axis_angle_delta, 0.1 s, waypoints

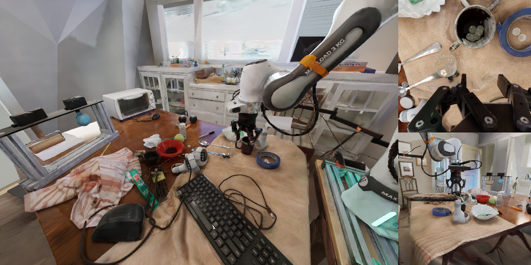R 463 -20 132, 1 -9 -100, -97 24 -3, 56. Camera 360 544 498, 46 -73 -51, -85 -52 -2

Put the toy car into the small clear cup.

position: 3.2 1.0 -1.5; rotation: -0.12 -0.03 0.99 14.6; gripper: 5.5
